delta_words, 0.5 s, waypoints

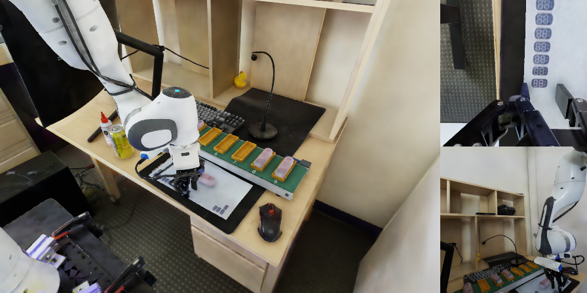R -101 612 516, 0 100 -2, 57 2 82, 35. Camera 632, -1 64 77, 100 1 0

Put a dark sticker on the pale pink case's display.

R left 1 down 6 away 3 tipaway 1 open 1
